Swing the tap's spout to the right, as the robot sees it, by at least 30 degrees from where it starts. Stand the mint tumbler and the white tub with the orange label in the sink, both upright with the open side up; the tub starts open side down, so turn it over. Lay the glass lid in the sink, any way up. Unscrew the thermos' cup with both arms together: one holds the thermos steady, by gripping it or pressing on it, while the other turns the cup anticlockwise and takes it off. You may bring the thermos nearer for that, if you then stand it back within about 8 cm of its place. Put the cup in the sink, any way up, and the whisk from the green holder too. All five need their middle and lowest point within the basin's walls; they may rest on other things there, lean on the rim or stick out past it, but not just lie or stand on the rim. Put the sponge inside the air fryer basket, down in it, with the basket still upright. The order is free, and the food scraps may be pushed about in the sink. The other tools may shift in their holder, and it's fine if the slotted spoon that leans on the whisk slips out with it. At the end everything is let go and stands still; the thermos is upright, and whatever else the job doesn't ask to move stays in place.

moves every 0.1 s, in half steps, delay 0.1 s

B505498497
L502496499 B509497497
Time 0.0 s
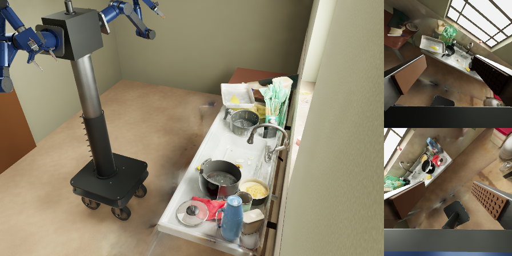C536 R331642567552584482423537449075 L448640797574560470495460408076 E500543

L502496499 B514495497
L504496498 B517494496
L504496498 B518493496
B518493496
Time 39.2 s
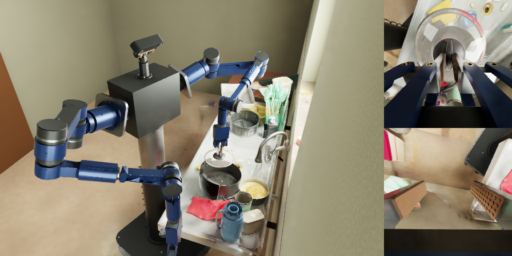C536 R481755402500600500517500599073 L541774577499600500597501526012 E500543

L583508640
L582514639
L577536637
L573558632
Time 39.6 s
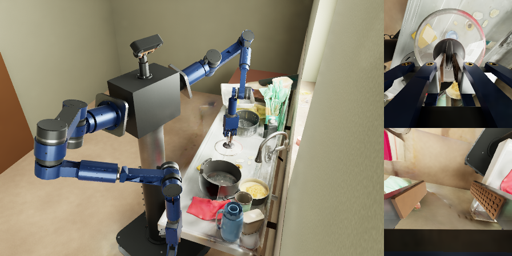C536 R481755402500600500517500599073 L557777604499600499597501526012 E500543

L557584617
L548604604
L531620584
L527628574
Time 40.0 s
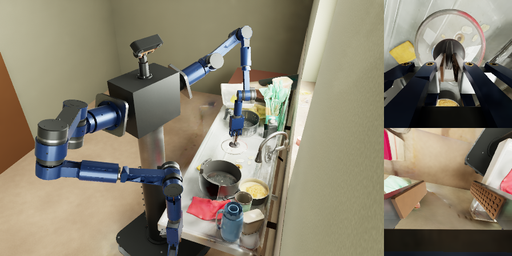C536 R482755402500600500516500599073 L569798626500600500596500528012 E500543

L524628564
L520628562
L511616543
L504606526
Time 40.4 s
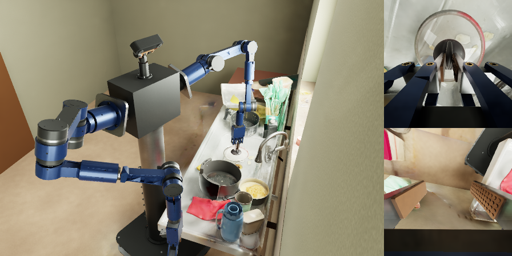C536 R482755402500600500516500599073 L575824638500600501596499528012 E500543

L497588505
L496574501
L496554498
L496536498
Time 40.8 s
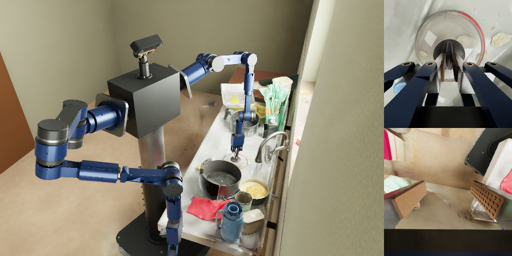C536 R482755402500600500516500599073 L574840639500600501596500528012 E500543

L497518500500500500525
L497506500500500500525
L500500500500500500519
hold
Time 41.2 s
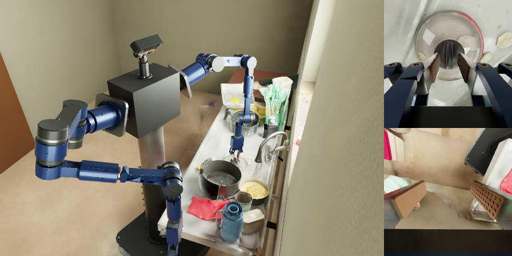C536 R482755402500600500516500599073 L574842639500600501596500528035 E500543

hold
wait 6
L499468498
L499434498
L500398482
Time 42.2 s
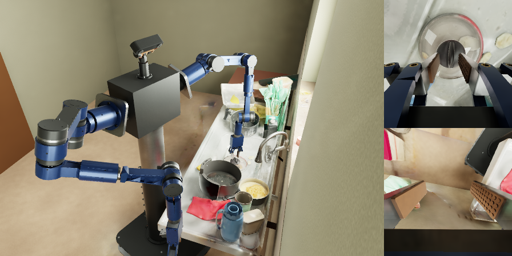C536 R482755402500600500517500599073 L573836638499600501596501528035 E500543

L495376464
L490368437
L486368417
L482370407
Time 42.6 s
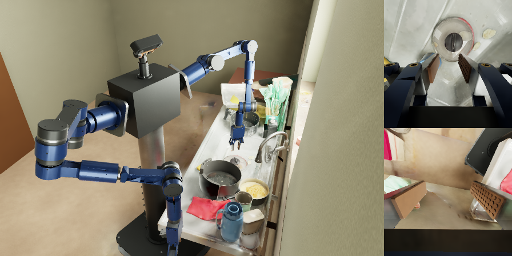C536 R482755402500600500516500599073 L570809627499600502596500528035 E500543

L482370407
L482382391497508497500
L482394378497512497500
L479420360497520497500
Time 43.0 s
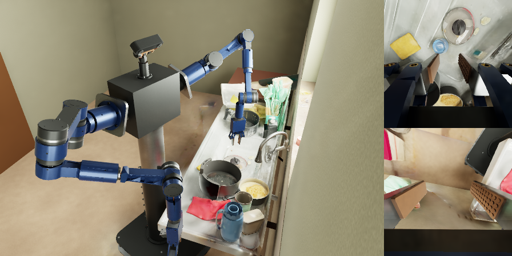C536 R482755402500600500516500599073 L566784606500600502597499524035 E500543

L478442347496526495500
L475464337496532495500
L473480335497536497500
L471486335497538497500
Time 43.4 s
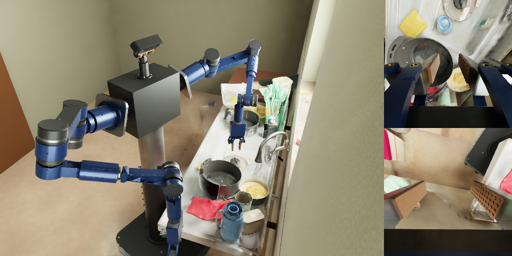C536 R482755402500600500516500599073 L561775573503600501600497503035 E500543

L471488335498536494500
L470490338499536496500
L470490341499536496500
L478502355499528496500
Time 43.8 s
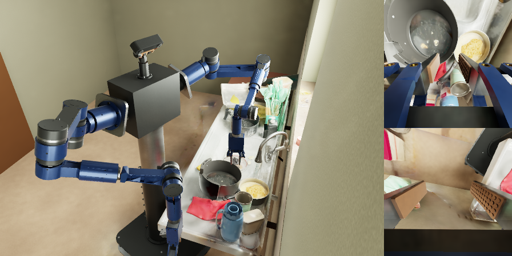C536 R482755402500600500517500599073 L556773539507600499597493476035 E500543

L481516368500520497500
L488530391500512500500
L492538409500508500500
L498544422
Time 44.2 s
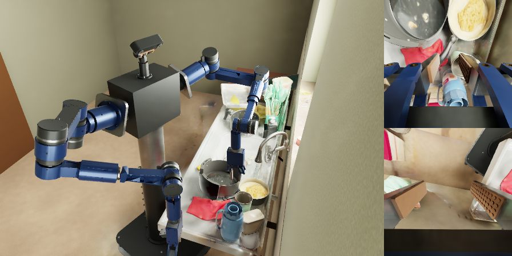C536 R481755402500600500517500599073 L555778515508600498594492466035 E500543

L498546428
L497528460
L495508491
hold
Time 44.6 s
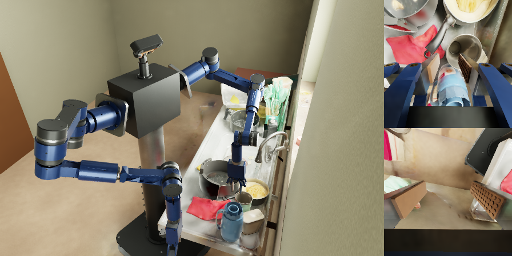C536 R481755402500600500517500599073 L554784506508600498593492465035 E500543

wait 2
L501520502
L503538500
L501544502500500500495
L501542502500500500495
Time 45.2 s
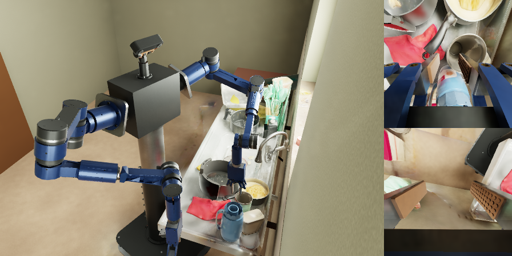C536 R481755402500600500517500599073 L554790506508600498594492465034 E500543

L502538499500500500490
L502538499500500500493
L500522500500500500484
L498506501500500500485
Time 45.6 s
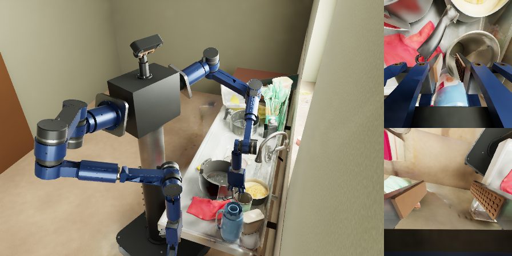C536 R481755402500600500517500599073 L555797506507600498594492465020 E500543

L500502500500500500487
L500502500500500500492
L498500501500500500494
L500500500500500500495
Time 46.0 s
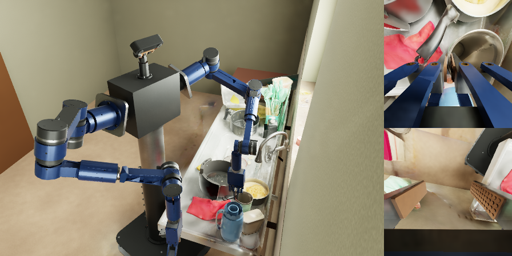C536 R481755402500600500517500599073 L555797506508600498593492465005 E500543

hold
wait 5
L500474500
L500446500
L503416497
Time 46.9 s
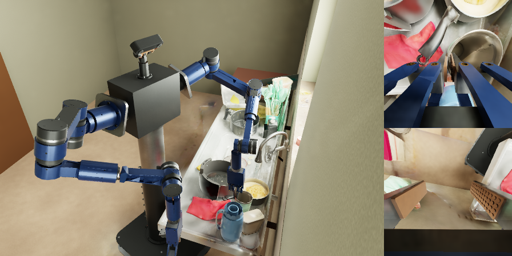C536 R481755402500600500517500599073 L555792506508600498593492465005 E500543

L502396499
L503388497
L504386499
L498392531
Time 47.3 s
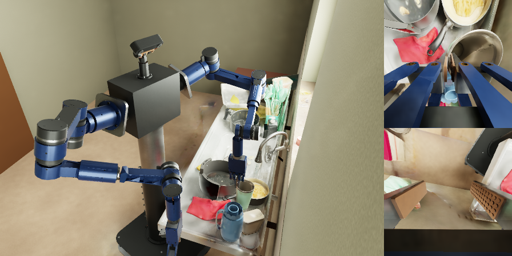C536 R481755402500600500517500599073 L555770506508600498593492465005 E500543

L492398560
L497428596
L501454622
L514480634
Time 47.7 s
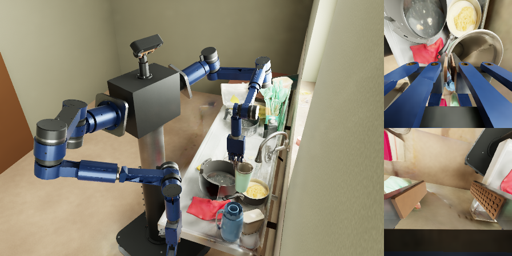C536 R481755402500600500517500599073 L552754525508600498593492464005 E500543

L527498634
L530508637
L530508637
L531510638
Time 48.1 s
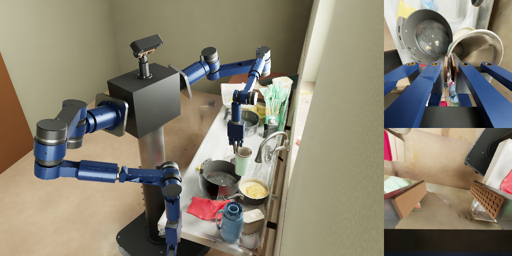C536 R481755402500600500517500599073 L558754554508600498593492464005 E500543

L532512637
L537522630
L544530626
L552544620
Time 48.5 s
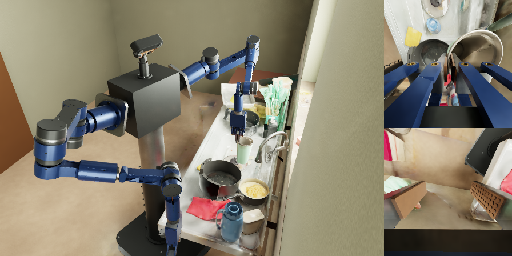C536 R481755402500600500517500599073 L565759581507600497593492464005 E500543

L555556614
L549578595
L543598579
L525616547
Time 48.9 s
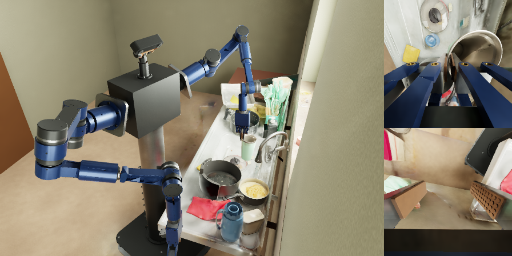C536 R482755402500600500516500599073 L576774600508600496594491466005 E500543

L511626522
L501622504
L498616501
L496602498
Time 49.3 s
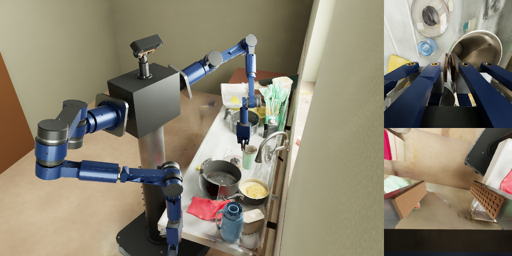C536 R482755402500600500516500599073 L579802603508600498594491466005 E500543

L494592500
L494582500
L496574501
L496554501
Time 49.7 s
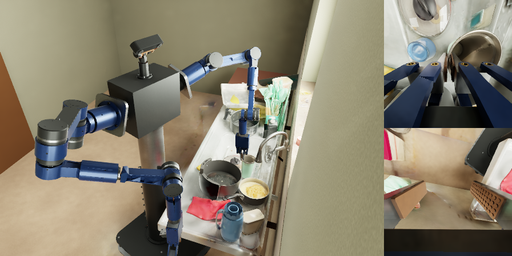C536 R482755402500600500516500599073 L579819603508600498594492466005 E500543

L494536500
L497518500500500500524
L500504500500498500524
L500500500500498500520
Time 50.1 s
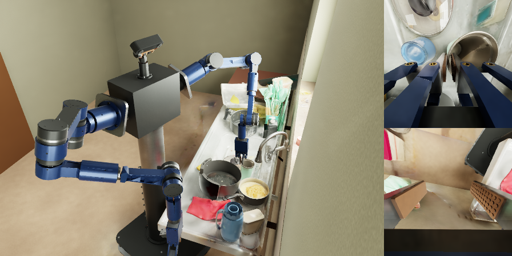C536 R482755402500600500516500599073 L578822602508600498594492466024 E500543

hold
hold
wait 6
L497470500
L496440501
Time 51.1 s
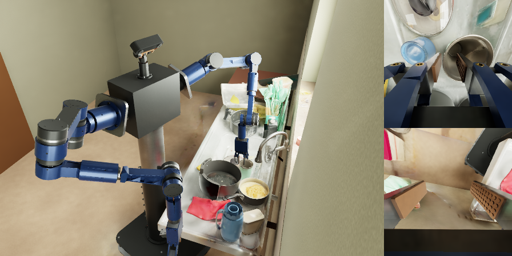C536 R482755402500600500517500599073 L578820603508600498594492466027 E500543

L494414502501500502500
L491398505
L487386503501500504506
L481382503501500507506
